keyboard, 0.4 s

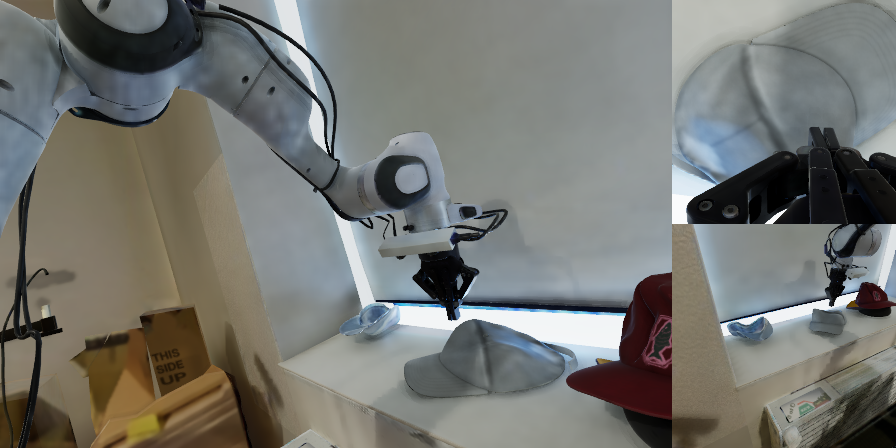R 177 202 634, 0 100 8, -71 -6 70, 4. Camera 323, 1 -3 100, 96 27 0

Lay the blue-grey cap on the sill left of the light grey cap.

> a13 r10 w54 i4 e4 z12
